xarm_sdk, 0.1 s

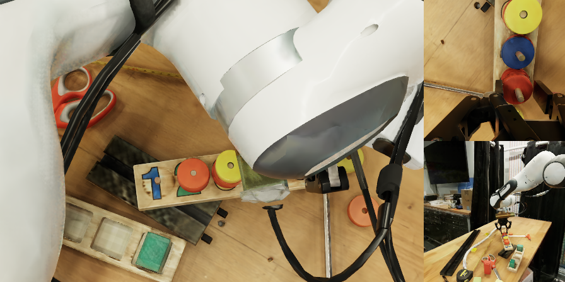R 644 -110 54, -12 -1 -99, 65 76 -9, 35. Camera 461 -134 677, 20 17 -96, 64 -76 0
arm.set_servo_cartesian([643.5, -110.0, 53.7, -175.0, -5.1, 139.1])
arm.set_gripper_position(379)

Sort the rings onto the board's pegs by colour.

arm.set_servo_cartesian([643.1, -109.8, 53.8, -174.9, -5.2, 139.1])
arm.set_gripper_position(269)
